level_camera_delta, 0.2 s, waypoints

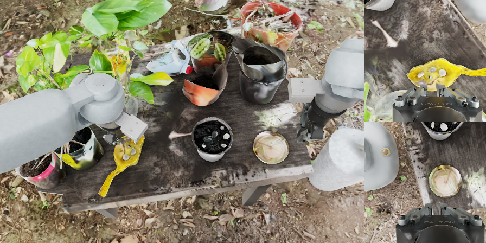R 282 696 304, 0 100 0, 11 0 99, 14. L -191 772 345, -5 99 14, -54 9 -84, 19. Camera 882, -3 89 46, 100 3 0

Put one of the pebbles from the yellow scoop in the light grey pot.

R500500500500500500499 L496516509499504505499
